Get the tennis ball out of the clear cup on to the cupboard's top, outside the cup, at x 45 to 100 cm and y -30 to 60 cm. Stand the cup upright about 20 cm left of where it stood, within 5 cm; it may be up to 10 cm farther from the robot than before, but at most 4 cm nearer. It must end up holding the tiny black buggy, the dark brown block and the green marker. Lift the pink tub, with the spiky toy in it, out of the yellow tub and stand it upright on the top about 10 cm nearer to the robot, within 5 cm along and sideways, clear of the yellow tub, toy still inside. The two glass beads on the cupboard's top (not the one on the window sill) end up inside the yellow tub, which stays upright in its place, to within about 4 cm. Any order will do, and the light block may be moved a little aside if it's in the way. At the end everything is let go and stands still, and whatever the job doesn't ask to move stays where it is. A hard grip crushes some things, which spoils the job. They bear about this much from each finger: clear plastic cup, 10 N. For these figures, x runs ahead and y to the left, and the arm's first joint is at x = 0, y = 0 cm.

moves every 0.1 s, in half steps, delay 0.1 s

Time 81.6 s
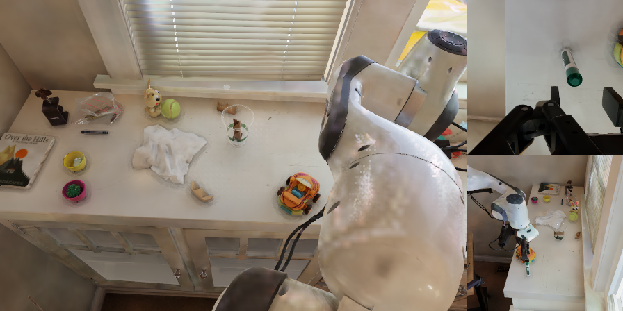C556 R580663356499599510400500495047e521579247

hold
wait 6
R502514494
R502530490
R502548490
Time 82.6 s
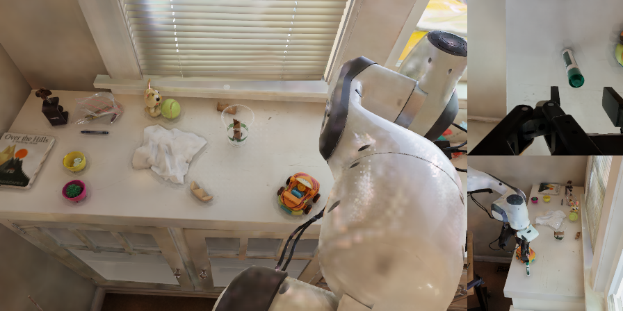C556 R581664356500599510400500495047e521579247

R500558490
R498556494
R496550500
R494532502
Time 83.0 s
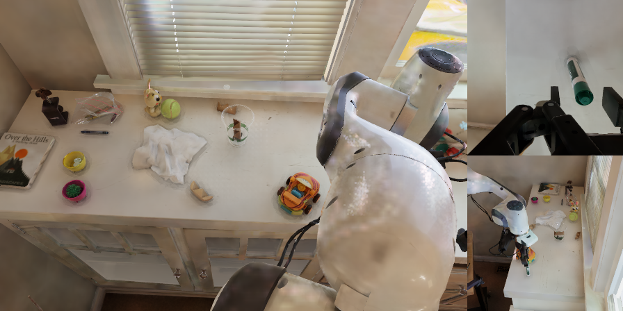C556 R582672355501600509400501495047e521579248

R494516502
R494506502
R492500502504502504500
R492500502504502504460
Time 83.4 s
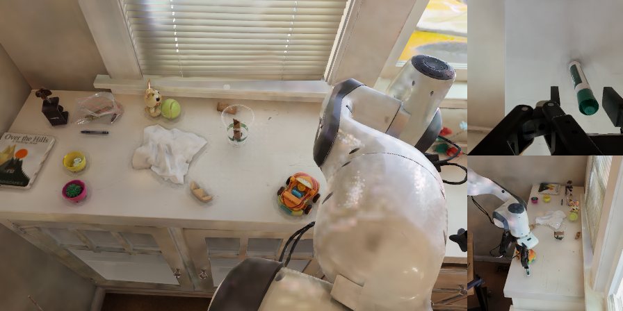C556 R582674355502600509400502495047e521580249

R492500502504502504460
R492500500502502504460
R494498498502500502465
R496498498502500502475
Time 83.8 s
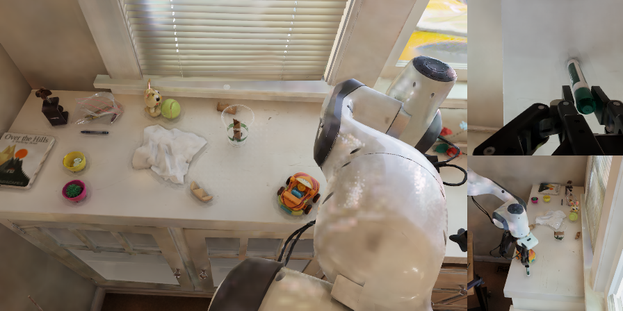C556 R581675356500600510400501496018e521580249

R496496498502500500482
R490480502500500500482
R482464507500500500482
R465430516
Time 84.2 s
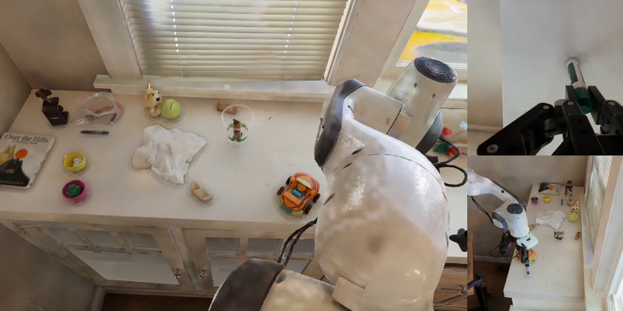C556 R581674356500599511400500496018e521579248

R453404524
R439372529
R430354533492504498490
R414360544492504496490
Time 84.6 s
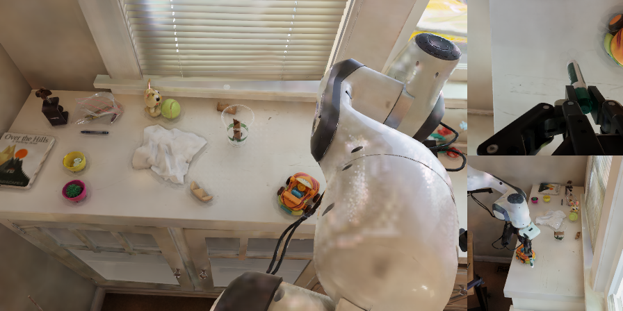C556 R572659361497599514400498493018e520578246

R401376553490506494490
R385418567490506494490
R374452574488508491490
R370484584488508489490
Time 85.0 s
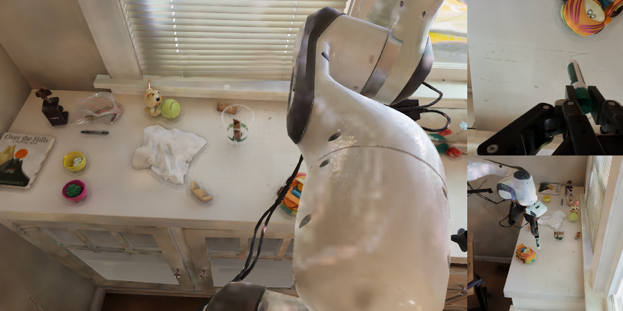C556 R553642370494599515400496492018e517578247

R368500590486508489490
R367508594488508489490
R367506598488508489490
R365504598490510492490
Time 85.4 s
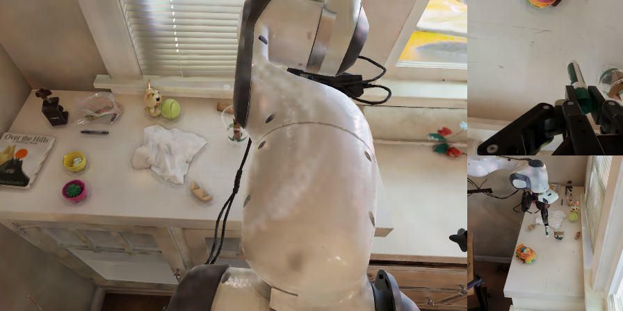C556 R531642382496599513400497492018e511583255

R365502598492510494490
R380504588492508494490
R394506581494508494490
R423510562494508492490
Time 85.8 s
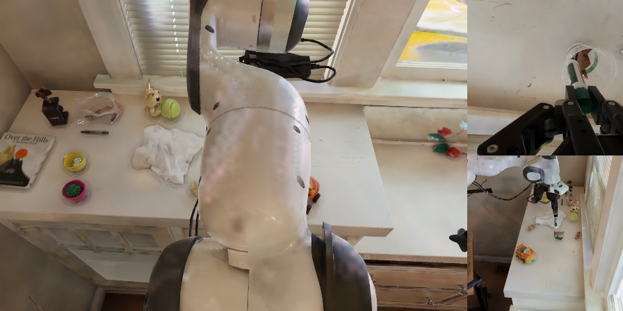C556 R511642394496599512400497492018e506591266

R446512549494508492490
R471510531494508494490
R487506519494508496490
R498504510494508496490
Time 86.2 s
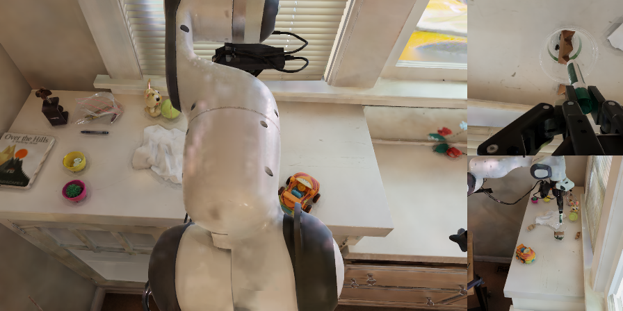C556 R504643399498599512400499492018e504598273

R500502504494508496490
R498502502496508496490
R496504502496508498490
R494500504498506498490
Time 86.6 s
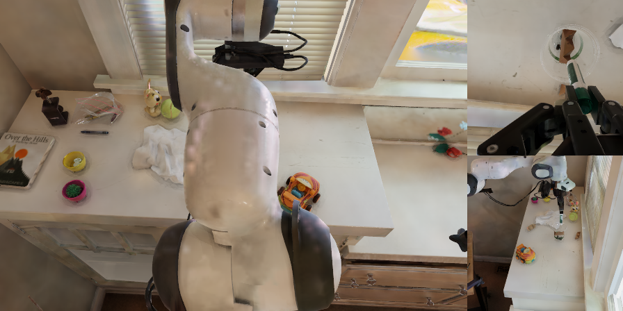C556 R505644399498599510400499494018e504601275

R496494506
R496486506
R498484504
R500486502
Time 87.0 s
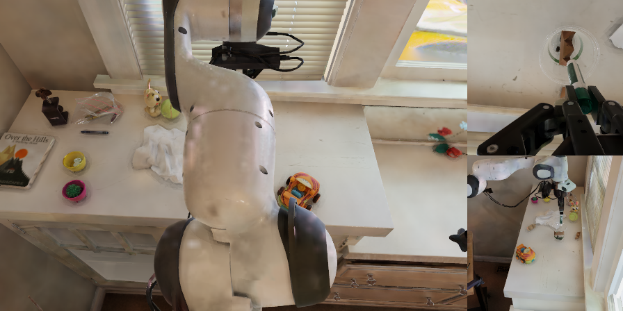C556 R504644400499600510400500496018e504602277

R502492500
hold
hold
R500504498
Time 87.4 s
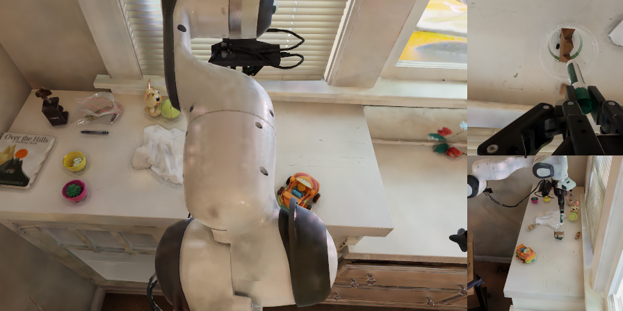C556 R504643400500599510400500496018e504602277

R500504498
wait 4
R502506496
R506508496500498502490
R510510496500498504490
R512510497
R514510497504498506490
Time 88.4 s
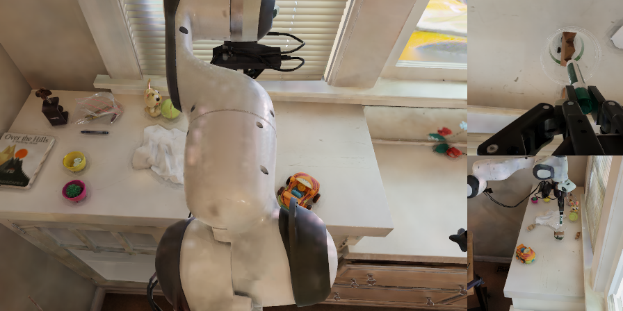C556 R505646399499600509400500497018e504602277

R512508497504496508490
R510508494504496508490
R510506492504496510490
R510506494506496510490
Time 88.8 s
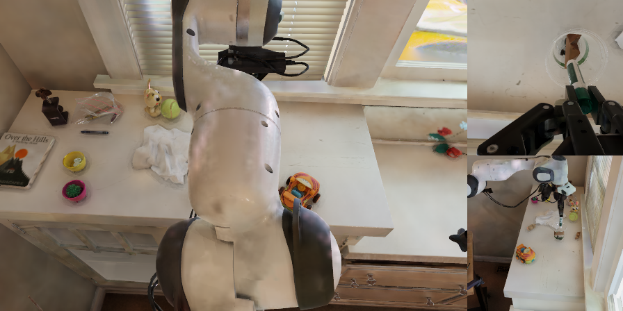C556 R508648399498600509400498498018e505601276

R510506494506496510490
R510506492506494508490
R508506492504494508490
R508508492504494508490
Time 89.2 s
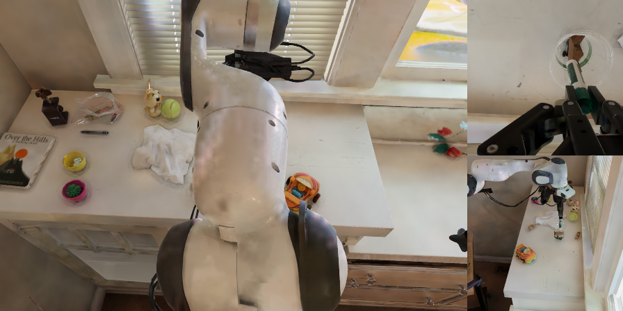C556 R510650399495599509400495498018e506599274

R508508494506496508490
R510508494506496510490
R508508494506496510490
R510506492506496510490
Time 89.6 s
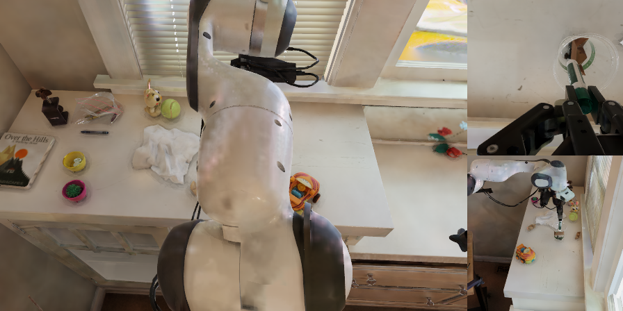C556 R511652398492599509400493498018e506598273

R508506492506496508490
R508506492506494508490
R506508492506494508490
R508508494506496510490
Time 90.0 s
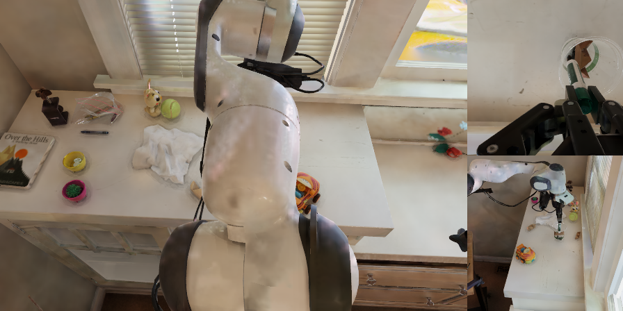C556 R514654397490599510401490498018e507596272

R506506494506496508490
R502506496506496506490
R498508498506496506490
R494510498504496504490
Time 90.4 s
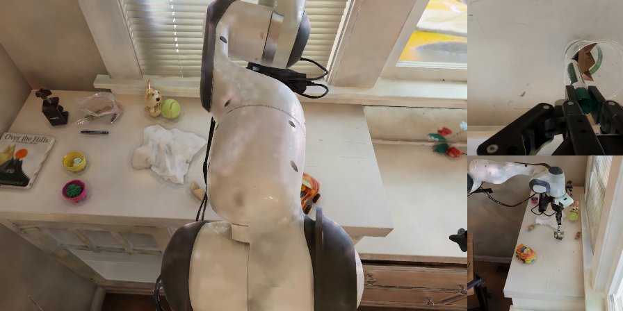C556 R515656397488599510401488498018e508596271

R494512498504494504490
R496508500506494504490
R496508500506496504490
R496510500506496504490
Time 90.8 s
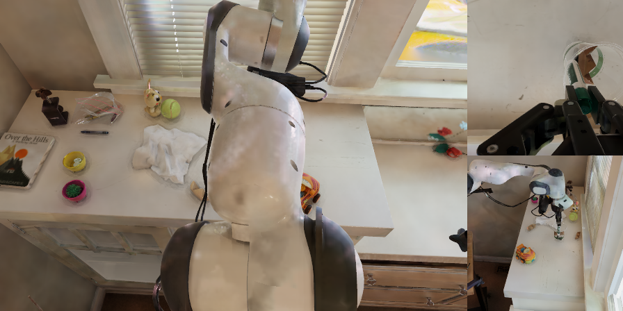C556 R515659397487599510401488498018e508596271

R494512500506496502490
R494512500506496502490
R492512498504496502490
R492512498504496502490
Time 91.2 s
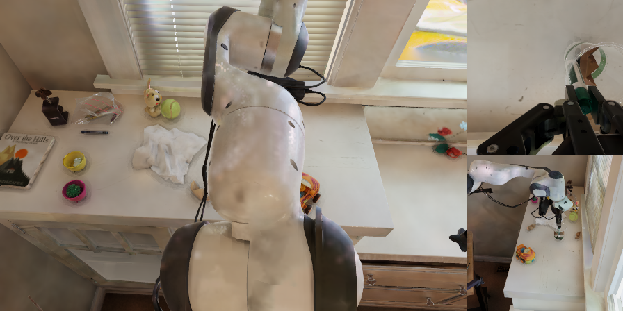C556 R514662397487599510401487498018e508596271

R494506498504496502490
R494508500506496502490
R494510500506496502490
R492512500506494502490
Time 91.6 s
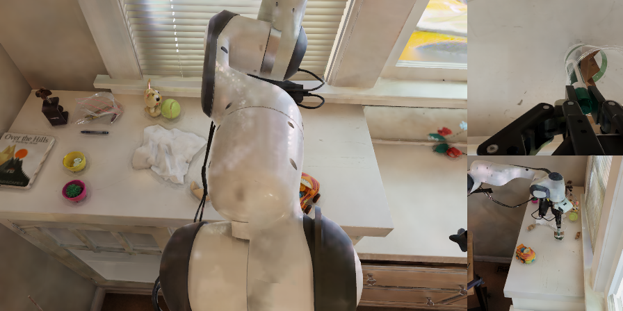C556 R514664397487599510401487498018e507596271

R490514500506494502490
R492510500506496502490
R492510500504496502490
R490510500504496502490
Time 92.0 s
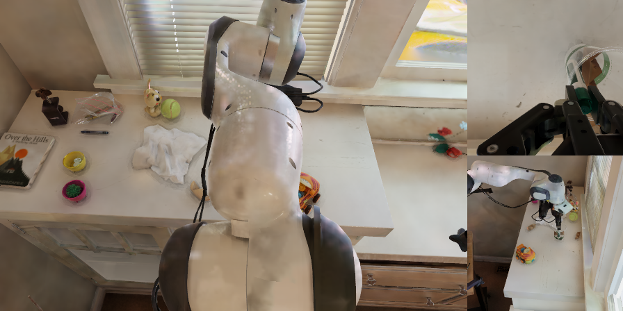C556 R514666397487599510401487498018e507596271

R490512500506496502490
R490516502506496500490
R492514502506496500490
R492506500504496500490
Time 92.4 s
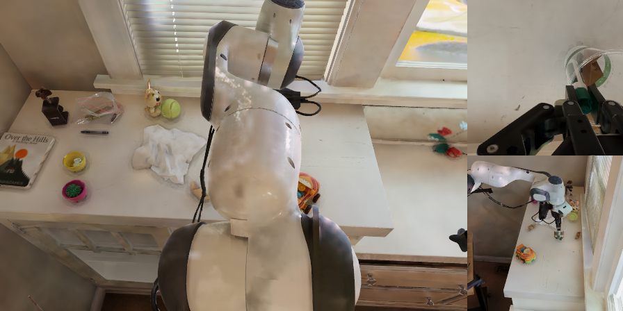C556 R513669397487599510401487498018e507596271

R494500500504496500490
R496496502504496500490
R496496502506496500490
R496496502506496500490
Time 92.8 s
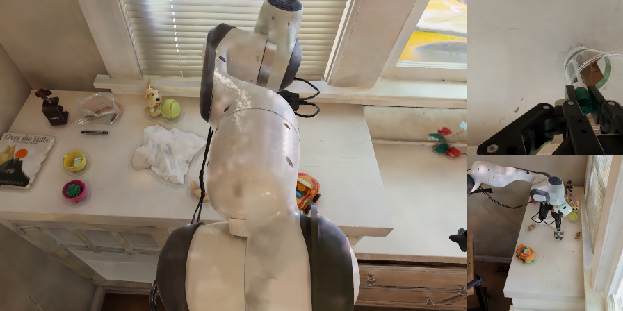C556 R513669397487599510401487498018e507596271

R496496500
R496496496
R498496496
R500498496
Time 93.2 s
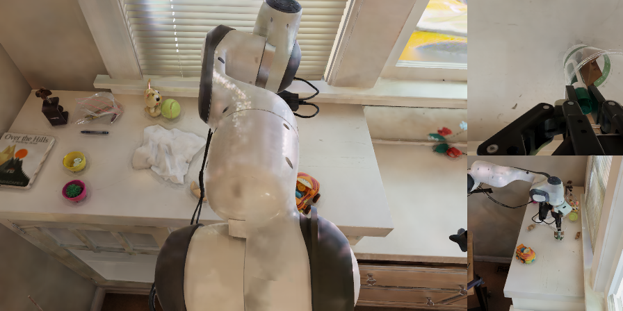C556 R512669397487598512401487496018e507595270

hold
hold
hold
hold
